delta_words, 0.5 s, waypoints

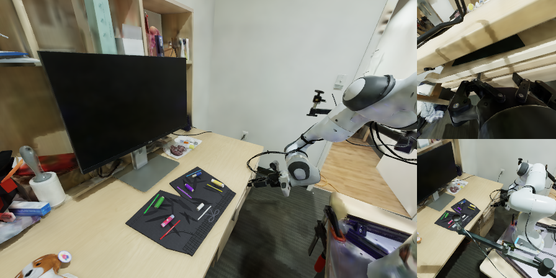R 276 645 736, -83 47 31, 50 37 78, 87. Camera 526, 3 45 89, 100 -6 0

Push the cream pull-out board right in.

R left 47 up 15 away 33 tipaway 5 cw 1 tipleft 6 open 1
